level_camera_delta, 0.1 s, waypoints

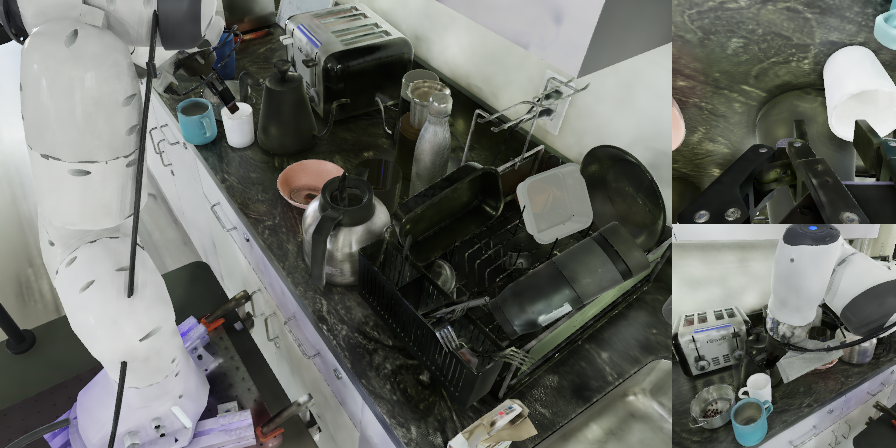R -235 636 1003, 34 92 19, -54 2 84, 40. Camera 775, 0 71 70, 100 0 0

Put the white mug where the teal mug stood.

R501509511501502503501
